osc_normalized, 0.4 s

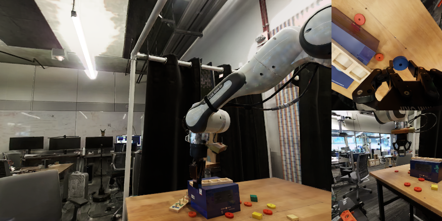R 547 94 162, 8 5 -100, -58 81 0, 36. Camera -66 501 370, 90 -40 15, -40 -92 -3

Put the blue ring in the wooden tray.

[0.264, -0.201, 0.049, -0.048, 0.062, -0.017, 0.99]
